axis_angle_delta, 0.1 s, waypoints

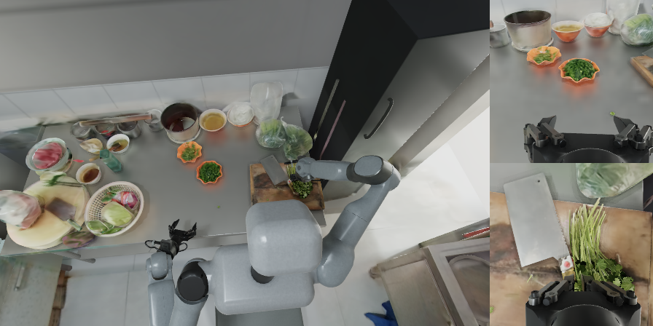R 508 -265 100, 25 2 -97, 8 -100 0, 13. L 296 321 191, 78 -23 -57, -28 -96 1, 89. Camera -88 39 1430, 48 -2 -87, -9 -100 -2

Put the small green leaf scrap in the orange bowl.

right position: -1.0 4.0 2.6; rotation: 0.25 -0.15 0.96 1.3; gripper: 1.4
